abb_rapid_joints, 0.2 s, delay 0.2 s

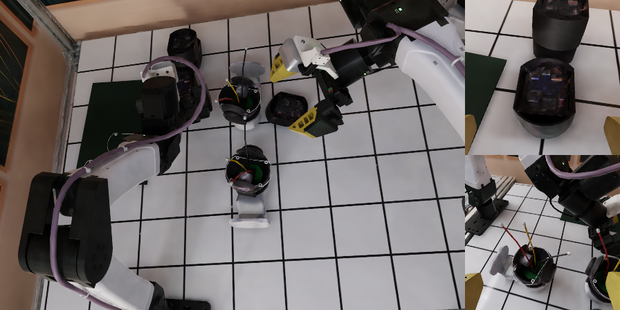R joints 30 124 125 -72 -65 -70, 331 49 256, -32 86 -40, 94 35 0, 90. L joints -5 99 47 14 -15 -12, 447 308 73, 78 19 -60, 24 -97 0, 91. Camera -10 -20 877, 36 22 -91, 8 -98 -20
T_ROB_R: MoveAbsJ [29.5,124.2,124.8,-72.4,-64.5,-70.2], vmax, fine, tool0;
T_ROB_R: g_MoveTo 89.8;
T_ROB_L: MoveAbsJ [-4.8,99.2,47.1,13.8,-15.0,-12.2], vmax, fine, tool0;
T_ROB_L: g_MoveTo 91.3;

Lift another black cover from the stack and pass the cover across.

T_ROB_R: g_MoveTo 90.2;
T_ROB_L: MoveAbsJ [-2.6,105.8,50.7,22.1,-10.7,-8.5], vmax, fine, tool0;
T_ROB_L: g_MoveTo 91.6;
